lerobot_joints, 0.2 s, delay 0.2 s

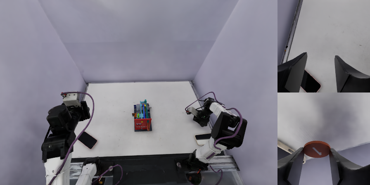R joints -26 105 68 -54 0 -85, 271 -475 43, 1 0 -100, 86 -51 0, 45. L joints 8 48 70 -45 2 3, 258 340 349, 92 10 -38, 10 -99 -4, 52. Camera -55 41 878, 62 -2 -79, -4 -100 0
{"right_j1.pos": -25.9, "right_j2.pos": 104.5, "right_j3.pos": 68.2, "right_j4.pos": -53.9, "right_j5.pos": 0.3, "right_j6.pos": -85.1, "right_grip.pos": 47, "left_j1.pos": 7.6, "left_j2.pos": 48.0, "left_j3.pos": 70.0, "left_j4.pos": -44.7, "left_j5.pos": 1.8, "left_j6.pos": 2.5, "left_grip.pos": 54}

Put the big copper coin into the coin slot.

{"right_j1.pos": -15.8, "right_j2.pos": 110.2, "right_j3.pos": 75.9, "right_j4.pos": -63.0, "right_j5.pos": 1.2, "right_j6.pos": -50.6, "right_grip.pos": 35, "left_j1.pos": -8.5, "left_j2.pos": 76.7, "left_j3.pos": 98.7, "left_j4.pos": -56.9, "left_j5.pos": 11.7, "left_j6.pos": 18.1, "left_grip.pos": 35}
